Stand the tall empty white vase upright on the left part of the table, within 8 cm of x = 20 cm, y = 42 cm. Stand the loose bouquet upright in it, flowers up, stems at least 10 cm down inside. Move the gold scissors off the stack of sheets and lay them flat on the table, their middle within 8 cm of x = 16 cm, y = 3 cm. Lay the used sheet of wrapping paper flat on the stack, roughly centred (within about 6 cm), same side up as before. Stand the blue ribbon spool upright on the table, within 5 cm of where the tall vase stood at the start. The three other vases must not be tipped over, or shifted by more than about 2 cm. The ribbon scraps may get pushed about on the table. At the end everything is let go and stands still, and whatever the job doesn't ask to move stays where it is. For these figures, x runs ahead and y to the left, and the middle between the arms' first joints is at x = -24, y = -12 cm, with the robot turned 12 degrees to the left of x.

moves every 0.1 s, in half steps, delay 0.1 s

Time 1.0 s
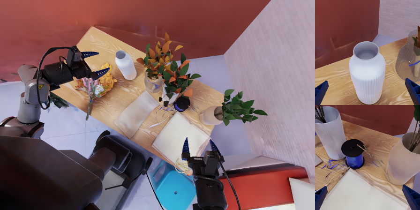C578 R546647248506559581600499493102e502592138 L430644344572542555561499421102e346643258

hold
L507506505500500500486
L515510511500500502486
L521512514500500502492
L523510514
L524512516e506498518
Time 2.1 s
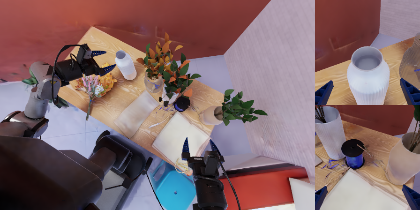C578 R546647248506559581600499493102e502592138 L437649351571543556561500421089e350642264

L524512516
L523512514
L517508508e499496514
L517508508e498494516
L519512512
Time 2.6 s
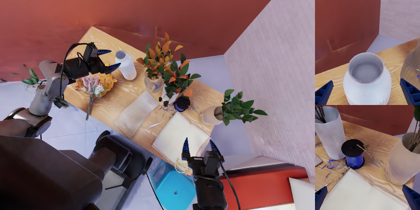C578 R546647248506559581600499493102e502592138 L442651354572542556561500421089e353642267

L523512514
L523510514
L523512514
L523512514
L519510512
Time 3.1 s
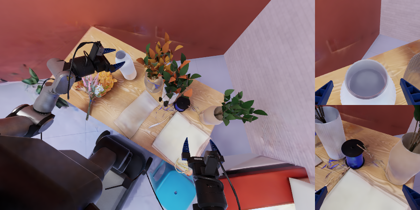C578 R546647248506559581600499493102e502592138 L447654358571542556561500421089e356641271

L517506508e500494516
L515506507e497494514
L506504503502502502460
L502502500502502500460
L502500498500500500460
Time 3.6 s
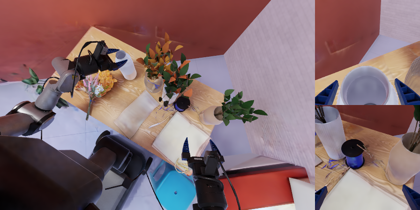C578 R546647248506559581600499493102e502592138 L450656360572542555561500421066e357641274

L500504498500500500460
L502502498500500500460
L502504498500500500460
L500498498
L500490498
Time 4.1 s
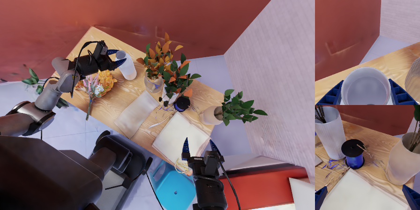C578 R546647248506559581600499493102e502592138 L450655360572542556561500421057e357640274

L500478500
L500464502
L501454506
L501452506
L501462506
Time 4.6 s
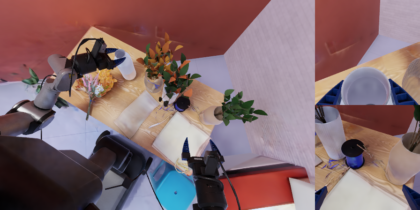C578 R546647248506559581600499493102e502592138 L450651359572543555561500421057e358640275

L501470506
L498482504
L498488504
L498490504
L498492504
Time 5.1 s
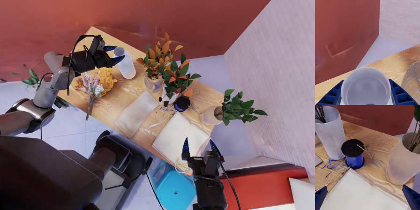C578 R546647248506559581600499493102e502592138 L450647360572543555561500421057e358639277

L498492504
L498490504
L500492502
L500496502
hold
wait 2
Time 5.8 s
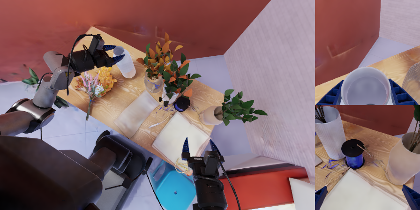C578 R546647248506559581600499493102e502592138 L450646360572542556561500421057e358639277

L492492505
L483486510500498500490
L464472522500494500490
L449460529498492500490
L432446541500490500490
L424438546502488500490
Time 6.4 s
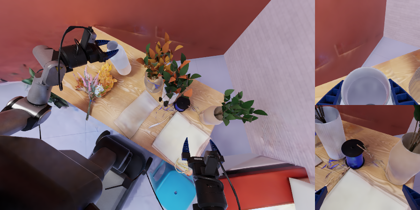C578 R546647248506559581600499493102e502592138 L441640365569543558564500424057e354637280

L420436548502488500490
L420436546500488500490
L418436546500486500490
L420434548502488500490
L418436548502488500490
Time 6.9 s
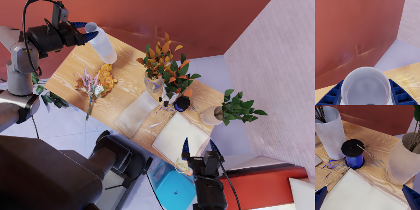C578 R546647248506559581600499493102e502592138 L421624377562542566573500431057e346629287

L416438548500486500490
L441462534500490500490
L466484521
L477498512498498500490
L473496515500496500490
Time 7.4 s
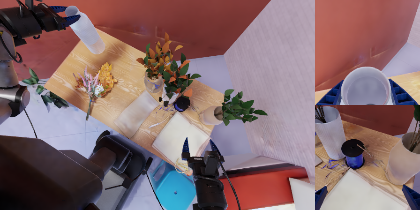C578 R546647248506559581600499493102e502592138 L406614386557542570578500437057e341623291

L473496515500496500490
L475498514e480486500
L477506512500496500490e480490496
L479518510
L481526510498496500490
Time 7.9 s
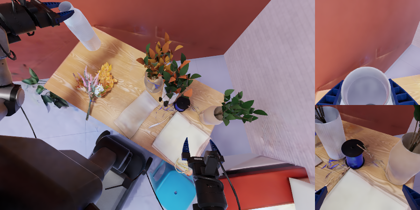C578 R546647248506559581600499493102e502592138 L400612389555541573579500439057e337621291

L479524510
L479522510498496500490
L479522510
L487514507
L489518507
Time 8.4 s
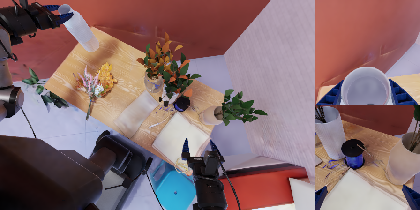C578 R546647248506559581600499493102e502592138 L395618392553542574581500442057e336622289

L487524507500498500490
L485530508
L485528508500496500490
L485528508
L485530508
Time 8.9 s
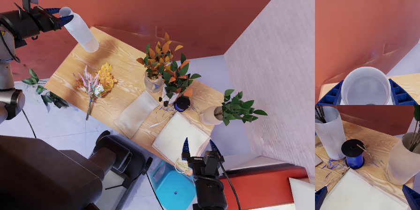C578 R546647248506559581600499493102e502592138 L391623394551542575582501443057e336623287

L485528508498498500490
L486524505
L486524505498498500490
L486526505
L487528507500496498490
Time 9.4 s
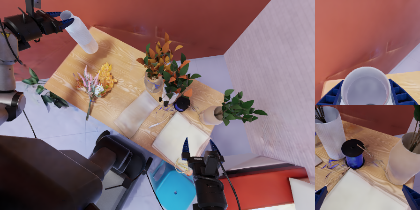C578 R546647248506559581600499493102e502592138 L388629396550542576583501444057e336625286

L485528508
L484530506
L485528508
L485528508498498500490
L486524505
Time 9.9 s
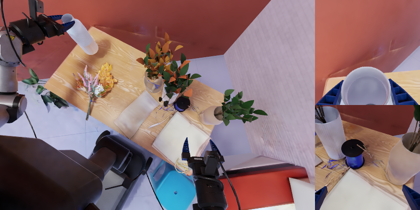C578 R546647248506559581600499493102e502592138 L384635398549542577584500446057e336626284

L488526505500498500490
L490530505
L490532503498498500490
L490530503
L490530503498498500490
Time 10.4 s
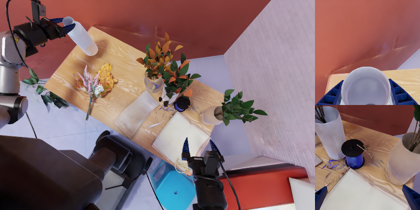C578 R546647248506559581600499493102e502592138 L381641400547542578585501448057e336627283

L492530503
L494526503
L494524503
L498516500
L500514500
